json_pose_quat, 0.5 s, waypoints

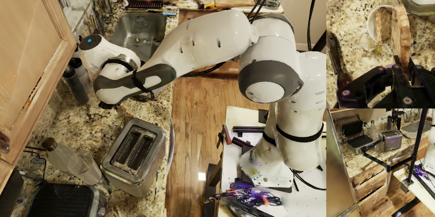R 641 -46 229, -1 -7 -100, 29 96 -6, 13. Camera 328 399 934, 13 -56 -82, -97 -23 0
{"arm": {"position": [0.641, -0.046, 0.229], "rotation": [0.002, 0.145, 0.989, -0.033], "gripper": 0.013}}

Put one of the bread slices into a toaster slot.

{"arm": {"position": [0.616, -0.016, 0.314], "rotation": [0.043, 0.443, 0.892, -0.080]}}
